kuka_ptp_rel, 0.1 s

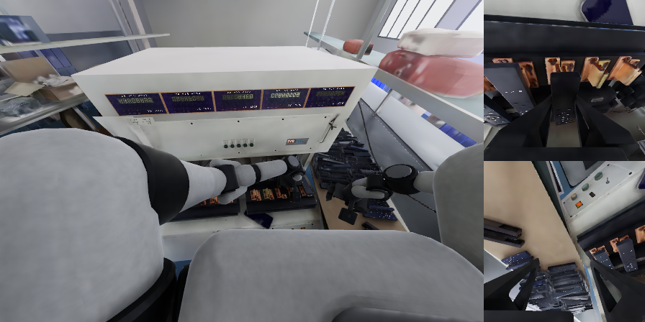R joints -35 93 -63 -120 -55 -20 -42, 338 -351 179, 11 -9 -99, 52 86 -2, 88. L joints -34 -13 -67 -60 -76 -17 -81, 473 -148 116, 23 19 -95, -13 98 16, 35. Torso joints 680. Base. Camera 65 60 715, 70 0 -72, 1 -100 0

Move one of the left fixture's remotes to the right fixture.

R: GRIP(90.0)
L: PTP_REL {A1 0.00, A2 -0.16, A3 0.00, A4 0.42, A5 -0.22, A6 -0.11, A7 0.29}
L: GRIP(23.0)
